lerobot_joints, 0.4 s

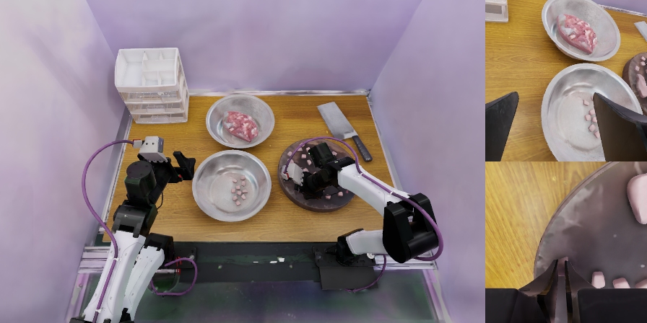R joints 20 77 43 -43 -20 -54, 207 -190 55, 8 41 -91, 97 -22 -1, 7. L joints -11 30 36 -19 4 -17, 250 236 247, 94 -25 -25, -17 -94 30, 86. Camera -169 45 965, 50 -1 -87, -1 -100 0
{"right_j1.pos": 20.3, "right_j2.pos": 76.6, "right_j3.pos": 43.0, "right_j4.pos": -42.6, "right_j5.pos": -20.2, "right_j6.pos": -54.0, "right_grip.pos": 8, "left_j1.pos": -11.0, "left_j2.pos": 30.2, "left_j3.pos": 35.8, "left_j4.pos": -19.4, "left_j5.pos": 4.2, "left_j6.pos": -17.1, "left_grip.pos": 100}

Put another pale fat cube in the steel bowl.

{"right_j1.pos": 29.0, "right_j2.pos": 76.1, "right_j3.pos": 53.5, "right_j4.pos": -50.2, "right_j5.pos": -18.0, "right_j6.pos": -44.8, "right_grip.pos": 0, "left_j1.pos": -11.0, "left_j2.pos": 30.2, "left_j3.pos": 35.8, "left_j4.pos": -19.4, "left_j5.pos": 4.2, "left_j6.pos": -17.1, "left_grip.pos": 100}
